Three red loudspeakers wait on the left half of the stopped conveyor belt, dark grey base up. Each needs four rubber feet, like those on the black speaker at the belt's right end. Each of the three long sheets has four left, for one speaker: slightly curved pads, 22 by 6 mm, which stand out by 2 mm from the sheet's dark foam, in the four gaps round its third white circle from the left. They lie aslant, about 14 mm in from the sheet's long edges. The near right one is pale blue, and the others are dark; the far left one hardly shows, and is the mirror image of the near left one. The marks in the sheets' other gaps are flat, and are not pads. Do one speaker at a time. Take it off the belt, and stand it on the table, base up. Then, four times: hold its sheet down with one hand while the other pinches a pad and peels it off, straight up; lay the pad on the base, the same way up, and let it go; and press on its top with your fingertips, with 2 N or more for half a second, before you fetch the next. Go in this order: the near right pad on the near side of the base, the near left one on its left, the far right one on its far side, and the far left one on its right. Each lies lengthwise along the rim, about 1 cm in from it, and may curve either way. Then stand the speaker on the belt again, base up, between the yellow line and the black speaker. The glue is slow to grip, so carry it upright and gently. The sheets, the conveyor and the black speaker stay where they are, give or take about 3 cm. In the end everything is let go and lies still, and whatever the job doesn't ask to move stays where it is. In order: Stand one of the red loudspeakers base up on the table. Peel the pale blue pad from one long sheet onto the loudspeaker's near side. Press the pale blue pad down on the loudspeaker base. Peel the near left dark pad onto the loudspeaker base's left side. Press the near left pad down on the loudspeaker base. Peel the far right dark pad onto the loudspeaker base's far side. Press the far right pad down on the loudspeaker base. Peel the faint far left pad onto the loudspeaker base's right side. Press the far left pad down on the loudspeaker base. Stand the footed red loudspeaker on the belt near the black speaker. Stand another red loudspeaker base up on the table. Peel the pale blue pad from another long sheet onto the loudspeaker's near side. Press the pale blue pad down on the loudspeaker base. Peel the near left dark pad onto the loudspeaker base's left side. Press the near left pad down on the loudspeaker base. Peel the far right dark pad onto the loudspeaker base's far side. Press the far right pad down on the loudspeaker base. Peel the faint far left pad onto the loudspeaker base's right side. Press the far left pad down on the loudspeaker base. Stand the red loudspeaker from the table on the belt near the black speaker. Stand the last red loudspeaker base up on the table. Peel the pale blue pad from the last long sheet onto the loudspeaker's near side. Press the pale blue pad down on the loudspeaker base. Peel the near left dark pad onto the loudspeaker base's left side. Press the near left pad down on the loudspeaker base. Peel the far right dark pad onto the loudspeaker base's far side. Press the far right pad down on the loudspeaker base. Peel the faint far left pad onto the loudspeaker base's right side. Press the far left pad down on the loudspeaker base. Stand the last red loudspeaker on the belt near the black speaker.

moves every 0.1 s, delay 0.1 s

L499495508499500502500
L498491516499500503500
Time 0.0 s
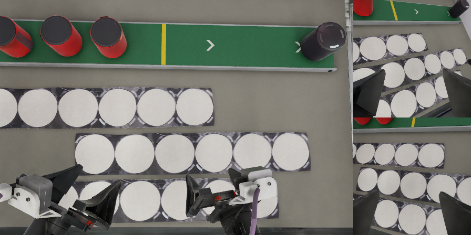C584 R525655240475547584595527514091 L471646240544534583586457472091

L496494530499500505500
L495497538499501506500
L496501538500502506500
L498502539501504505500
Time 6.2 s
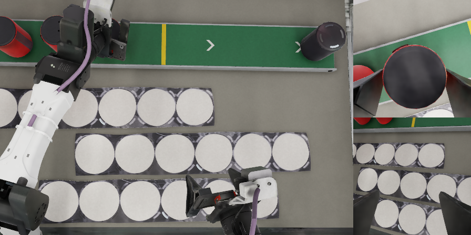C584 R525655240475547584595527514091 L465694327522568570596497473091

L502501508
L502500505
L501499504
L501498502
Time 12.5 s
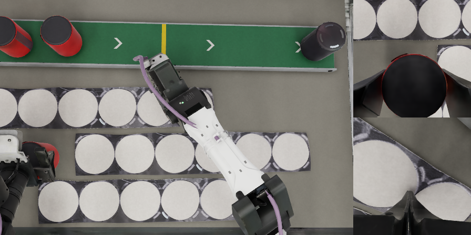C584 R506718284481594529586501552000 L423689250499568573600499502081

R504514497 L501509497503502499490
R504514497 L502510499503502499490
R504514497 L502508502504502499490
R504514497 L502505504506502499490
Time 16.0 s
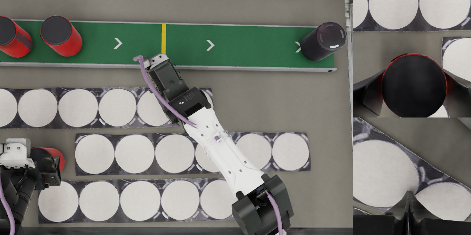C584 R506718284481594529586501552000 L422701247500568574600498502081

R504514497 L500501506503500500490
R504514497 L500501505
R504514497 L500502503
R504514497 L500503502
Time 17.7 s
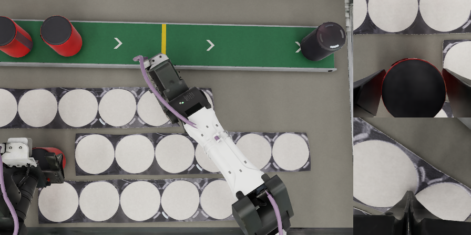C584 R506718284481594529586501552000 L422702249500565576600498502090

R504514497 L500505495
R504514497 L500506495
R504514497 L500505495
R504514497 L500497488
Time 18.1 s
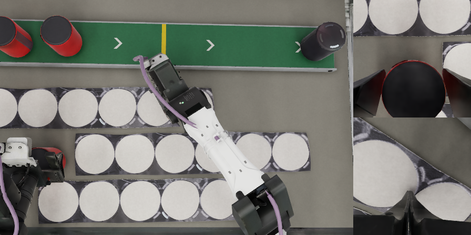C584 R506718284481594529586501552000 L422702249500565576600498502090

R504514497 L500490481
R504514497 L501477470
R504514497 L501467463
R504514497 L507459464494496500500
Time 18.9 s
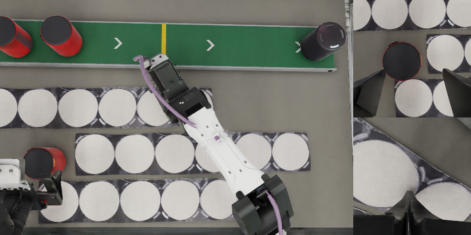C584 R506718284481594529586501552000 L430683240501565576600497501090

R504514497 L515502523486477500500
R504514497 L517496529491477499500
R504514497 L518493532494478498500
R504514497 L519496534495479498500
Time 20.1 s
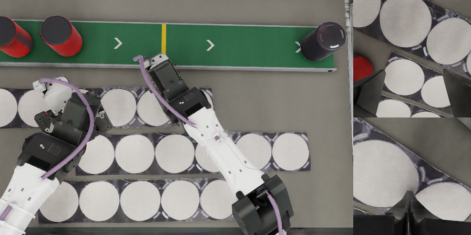C584 R506718284481594529586501552000 L450697268480588543589498545090

R504514497 L508517509495487498500
R504514497 L506515505495487497500
R504514497 L504513501495487496500
R504514497 L504514502494487496500
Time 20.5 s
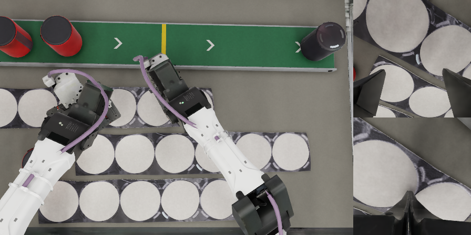C584 R506718284481594529586501552000 L453705272478591535583499555090

R504514497 L502516500494488497500
R504514497 L500510499495490498500
R504514497 L499506499497492498500
R504514497 L499503499498493499500
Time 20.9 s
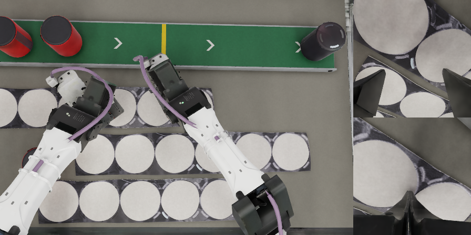C584 R506718284481594529586501552000 L455711273479593529579498562090

R504514497 L498504500498494499500
R504514497 L497507499497494500500
R504514497 L497508499497495500500
R504514497 L497508499497495500500
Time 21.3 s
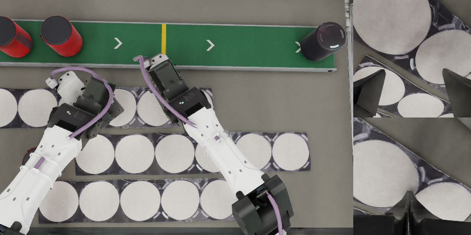C584 R506718284481594529586501552000 L455713272480594527577498564090

R504514497 L498505500498495500500
R504514497 L498503500499496500500
R504514497 L498501500500496501500
R504514497 L498499500500497501500
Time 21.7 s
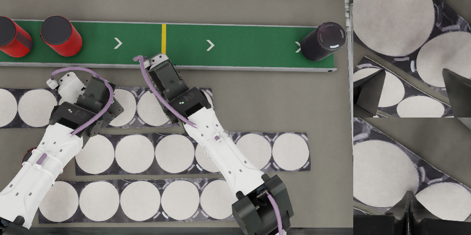C584 R506718284481594529586501552000 L455715272480595525576498565090

R504514497 L497499499499497501500
R504514497 L497499499499497501500
R504514497 L497499499499497501500
R504514497 L497499499
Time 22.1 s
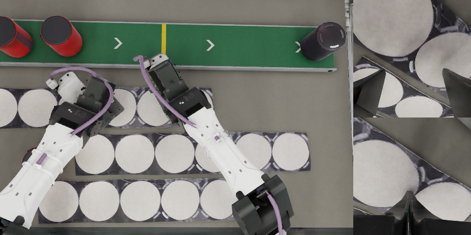C584 R506718284481594529586501552000 L455715273480595526575497566090

R504514497 L497499500
R504514497 L498499500
R504514497 L498498500
R504514497
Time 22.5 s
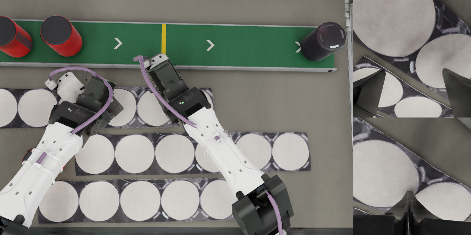C584 R506718284481594529586501552000 L455715272480595525574498568090

R504514497
R504514497
R504514497
R504514497
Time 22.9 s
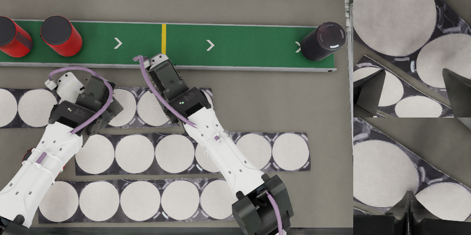C584 R506718284481594529586501552000 L455715272480595524574498568090

R504514497 L498501501501500501460
R504514497 L498503500501500501460
R504514497 L498504500501501500460
R504514497 L499506500501501500466
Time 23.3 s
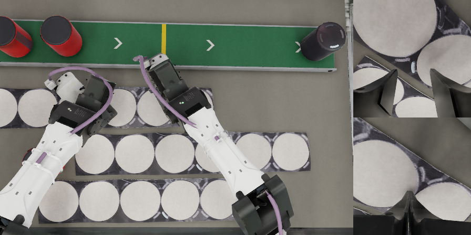C584 R506718284481594529586501552000 L454715272479595525573499568050

R504514497 L499509499500501500470
R504514497 L499511498500501500484
R504514497 L498513497
R504514497 L498515495
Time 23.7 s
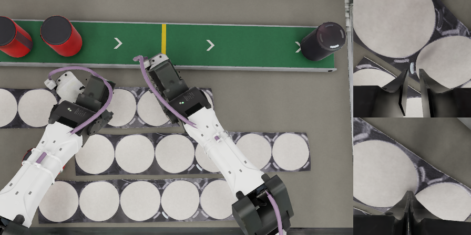C584 R506718284481594529586501552000 L454715273479594525573498568018

R504514497 L498514495
R504514497 L498511496
R504514497 L499509497
R504514497 L499508498
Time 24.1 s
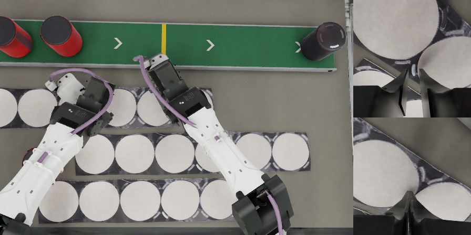C584 R506718284481594529586501552000 L454717272479594525573498568018

R504514497 L499508497
R504514497 L498508497
R504514497 L498507497
R504514497 L499505498
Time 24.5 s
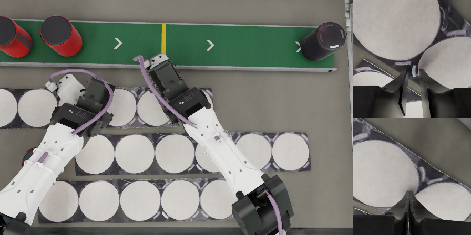C584 R506718284481594529586501552000 L454718272479595525573498568018

R504514497
R504514497
R504514497
R504514497 L500501500499500500482
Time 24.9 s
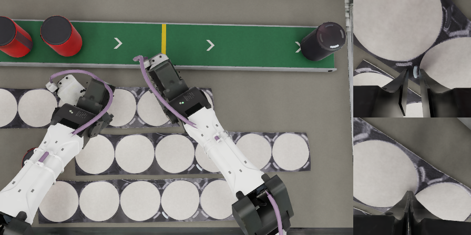C584 R506718284481594529586501552000 L454718272479595525574499568018

R504514497 L500501500499500500482
R504514497 L499501498499500501490
R504514497 L499501498
R504514497 L499501498
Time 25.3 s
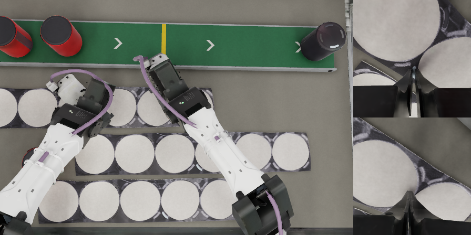C584 R506718284481594529586501552000 L454718272479594526574498567005

R504514497 L499501498
R504514497 L499501498
R504514497 L499501498
R504514497 L500491501502499499496
R504514497 L501481504505499498496
R504514497 L502471506508500497496
R504514497 L503461508510500496496
R504514497 L501454507510505496496
R504514497 L500450505509511496496
R504514497 L496453499506518497496
R504514497 L494459493503524498496
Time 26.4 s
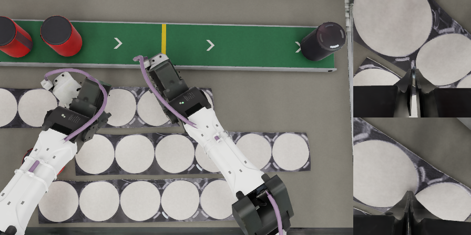C584 R506718284481594529586501552000 L453711273482593531576493564005

R504514497 L494464487501529498496
R504514497 L494468483500531497496
R504514497 L495469482500533497496
R504514497 L495469482501533497496
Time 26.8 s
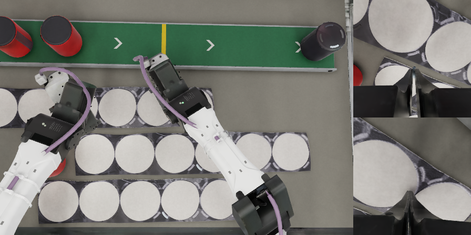C584 R506718284481594529586501552000 L449704270488593533589495546005

R504514497 L495469483501534496496
R504514497 L496470482501534496496
R504514497 L495472481501534496496
R504514497 L495473480501534497496
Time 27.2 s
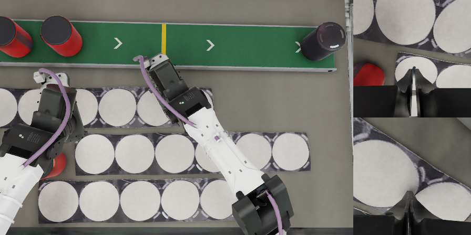C584 R506718284481594529586501552000 L445699265497594533598496521005

R504514497 L495474479502535497496
R504514497 L495474480502535497496
R504514497 L495475479502535496496
R504514497 L496475479502535496496
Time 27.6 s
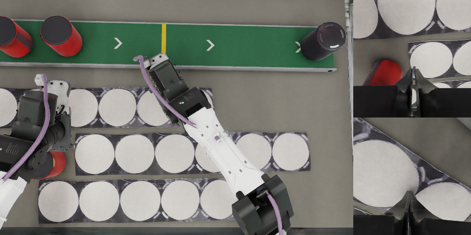C584 R506718284481594529586501552000 L441694260505595531600497493005

R504514497 L496477478502535496496
R504514497 L496477477502535496496
R504514497 L496478476502535496496
R504514497 L495479476502535496496
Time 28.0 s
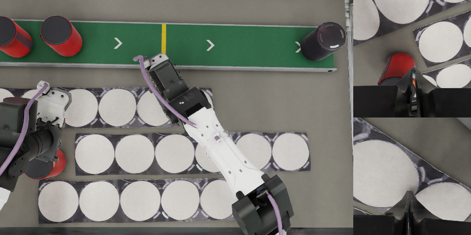C584 R506718284481594529586501552000 L436690255513595527594497466005

R504514497 L496480475502535496496
R504514497 L496481475502535495496
R504514497 L496482475503535495496
R504514497 L496483475503535495496
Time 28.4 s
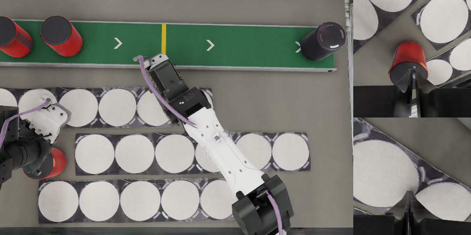C584 R506718284481594529586501552000 L431687249519596521581497441005

R504514497 L497484476503535495496
R504514497 L499486476503535494496
R504514497 L500490478503535494496
R504514497 L501491479503535494496
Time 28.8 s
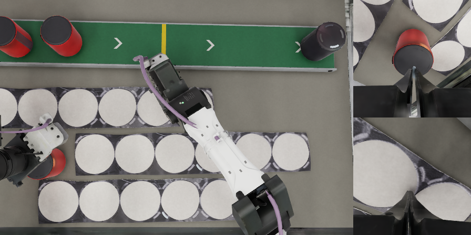C584 R506718284481594529586501552000 L426685243523596514561497421005

R504514497 L503495480503535494496
R504514497 L505497482503535493496
R504514497 L507500485504534493496
R504514497 L509500488504532493496
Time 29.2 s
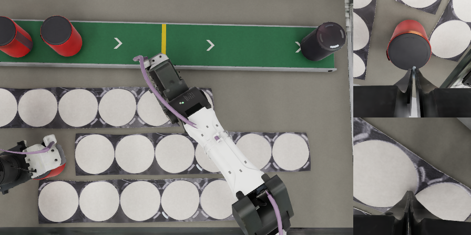C584 R506718284481594529586501552000 L423687238526597506536496407005

R504514497 L511498492504525493496
R504514497 L512498494504519493496
R504514497 L513500496503515492496
R504514497 L513502495502512492496
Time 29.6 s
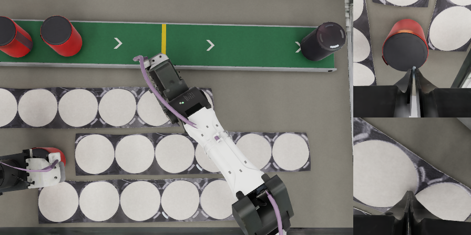C584 R506718284481594529586501552000 L422688237526597501514497401005

R504514497 L513503496502511492496
R504514497 L512501497502508492496
R504514497 L512499499502506493496
R504514497 L512496501503504493496
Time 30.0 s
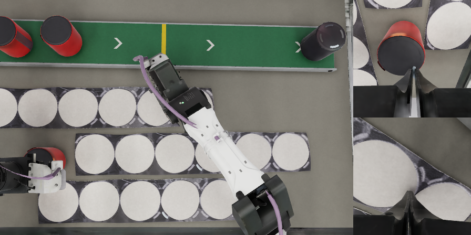C584 R506718284481594529586501552000 L422690235527596498505496400005

R504514497 L513496500503503493496
R504514497 L513496500502502493496
R504514497 L513496500502502493496
R504514497 L512495501503501493496
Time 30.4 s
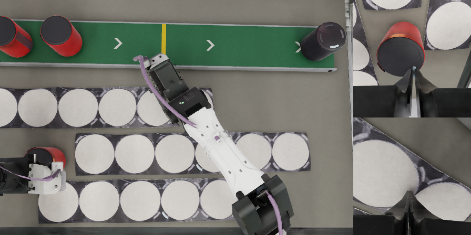C584 R506718284481594529586501552000 L422691235528596497504496400005

R504514497 L510495501502501494496
R504514497 L507496500502501496496
R504514497 L503496500
R504514497 L501497500
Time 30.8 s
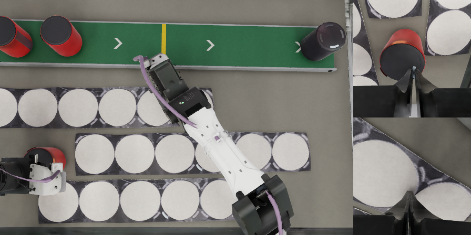C584 R506718284481594529586501552000 L425690236533594498503497400005

R504514497
R504514497
R504514497
R504514497
R504514497 L500503497
R504514497 L501505495500500501496
R504514497 L501507494
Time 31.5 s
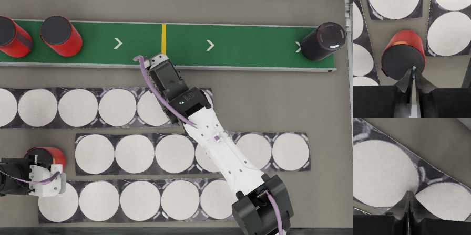C584 R506718284481594529586501552000 L425690235533594499502498400005

R504514497 L500508496
R504514497 L499509500
R504514497 L499509502
R504514497 L499508502
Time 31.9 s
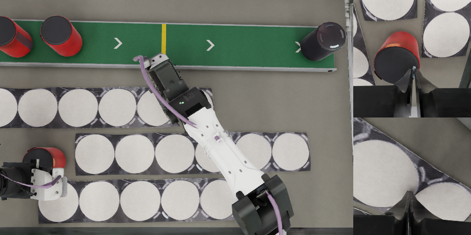C584 R506718284481594529586501552000 L426692233534594498502497400005

R504514497 L499506502
R504514497 L499505502
R504514497 L499504502
R504514497 L499503502
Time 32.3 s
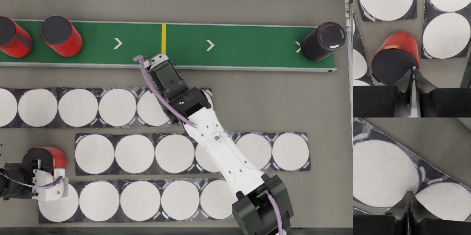C584 R506718284481594529586501552000 L426693233534594498502497400005

R504514497 L499502502
R504514497 L499502502
R504514497 L499502502
R504514497 L499502502
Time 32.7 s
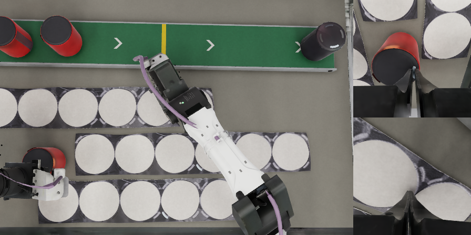C584 R506718284481594529586501552000 L426693233533594499502498400005

R504514497
R504514497
R504514497
R504514497
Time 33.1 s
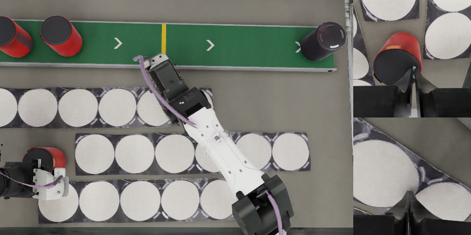C584 R506718284481594529586501552000 L426694234533594500502499400005

R504514497
R504514497
R504514497 L499500499499499501514
R504514497 L499500499499499500511
R504514497 L500500499499499500509
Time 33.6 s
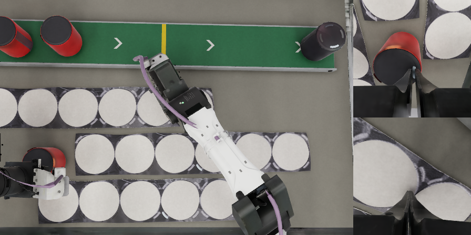C584 R506718284481594529586501552000 L426694234533594500503499400010

R504514497
R504514497
R504514497
R504514497 L500494500503500500500
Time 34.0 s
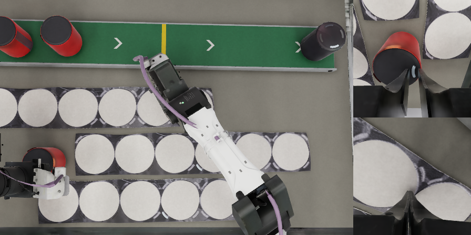C584 R506718284481594529586501552000 L426694234533594500503498400015

R504514497 L500488500507500501500
R504514497 L500487499507500501500
R504514497 L500489498506500501500
R504514497 L500498495
R504514497 L500504493498501500500
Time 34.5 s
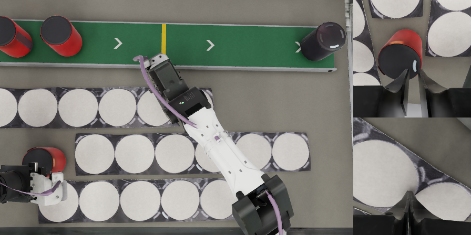C584 R506718284481594529586501552000 L425690234532595507504506400015

R504514497 L500504493
R504514497 L500502497
R504514497 L500501497
R504514497 L500501497
R504514497 L500501497
R504514497 L500501497
R504514497 L500501497
R504514497 L500501498
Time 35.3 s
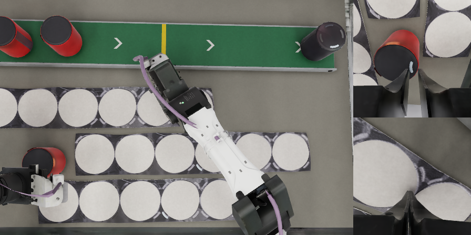C584 R506718284481594529586501552000 L425691232532595505504504400015

R504514497
R504514497
R504514497
R504514497
R504514497 L500503500498500500495
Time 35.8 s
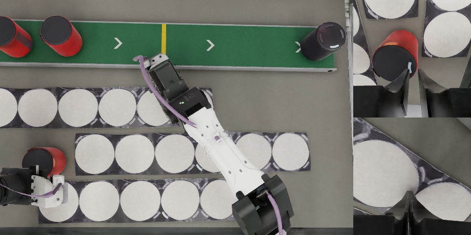C584 R506718284481594529586501552000 L426691232532595504503504400015

R504514497 L500506500497500499495
R504514497 L500509500495500499500
R504514497 L500509500495500499500
R504514497 L501510500495500499500
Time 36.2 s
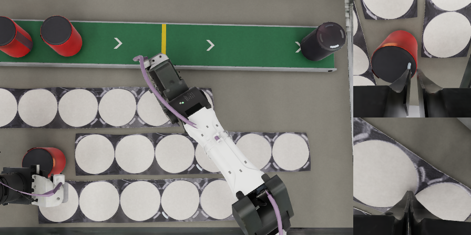C584 R506718284481594529586501552000 L426692232532595502503502400011

R504514497 L501510499495500499500
R504514497 L501510499495500499500
R504514497 L501508500496500499500
R504514497 L501506501497500499500
